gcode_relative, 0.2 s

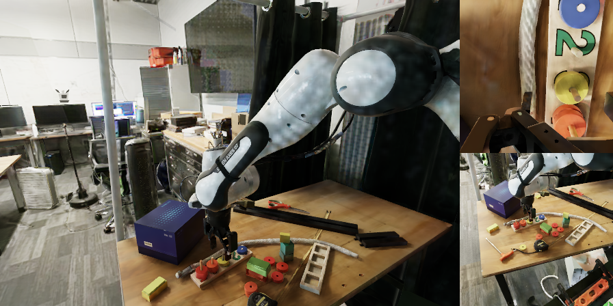R 643 45 47, -2 0 -100, -100 5 2, 69. Camera 136 456 551, 71 -65 -26, -68 -73 -3

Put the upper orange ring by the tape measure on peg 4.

G91 G1 X-29.3 Y3.5 Z27.7 A0.0 B-0.7 C5.1 S68.0
